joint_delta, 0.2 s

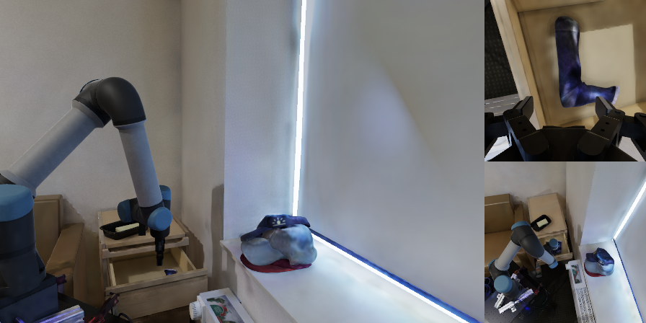R joints -197 -45 121 -171 -79 -149, 544 19 -6, 13 16 -98, 73 66 20, 77. Camera -384 -817 548, 88 45 -13, 45 -89 2

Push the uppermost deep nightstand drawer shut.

R449510527461535463459
